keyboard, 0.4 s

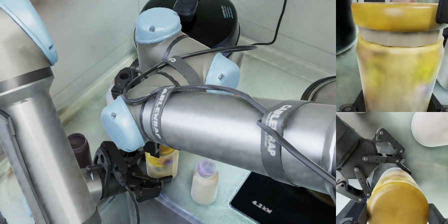R -13 678 530, 0 100 0, 36 0 93, 77. L -14 780 530, 84 31 46, 48 0 -88, 75. Camera 799, 0 74 67, 100 0 0

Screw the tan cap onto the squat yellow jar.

R> f3 x40 L> x40
